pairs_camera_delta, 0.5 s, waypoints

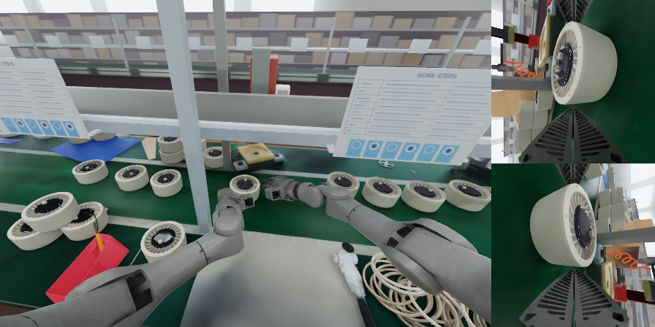R 83 101 957, -49 -2 87, -16 -98 -11, 0. L -84 133 905, -11 -10 99, 16 98 12, 0. Base. Camera 649, 1 -84 -55

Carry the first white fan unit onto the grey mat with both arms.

R: position x=-19 y=+0 z=-5 rotation rx=+0.1 ry=+0.0 rz=+0.1 | L: position x=+18 y=-7 z=+7 rotation rx=+0.1 ry=+0.1 rz=-0.3 | base forward=+0 left=+0 turn_left=+0.0
